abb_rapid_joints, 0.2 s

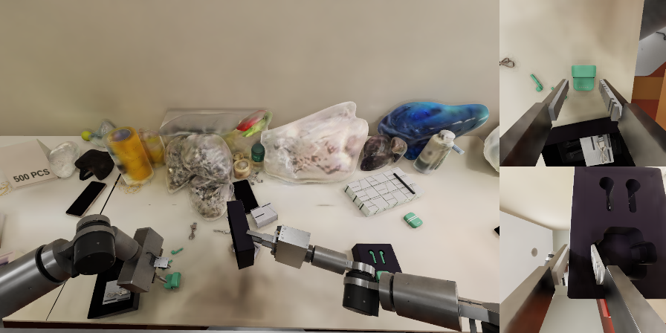R joints 121 -84 1 55 26 34 -81, 388 9 207, 31 95 0, 3 -1 -100, 24. L joints -98 -72 145 -110 -25 86 32, 324 270 89, 0 -26 -97, -100 1 0, 36. Torso joints 25. Base. Camera 81 -3 828, 68 2 -74, 1 -100 -2
T_ROB_R: MoveAbsJ [121.2,-83.9,1.4,55.3,25.7,33.9,-81.1], vmax, fine, tool0;
T_ROB_R: g_MoveTo 23.9;
T_ROB_L: MoveAbsJ [-97.8,-71.7,145.5,-109.9,-24.9,86.0,31.6], vmax, fine, tool0;
T_ROB_L: g_MoveTo 35.7;
Set_torso [24.9];
Set_base [0.0,0.0,0.0];

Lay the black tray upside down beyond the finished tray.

T_ROB_R: MoveAbsJ [123.2,-82.9,-2.9,56.5,32.6,34.8,-62.2], vmax, fine, tool0;
T_ROB_R: g_MoveTo 0.0;
T_ROB_L: g_MoveTo 34.5;
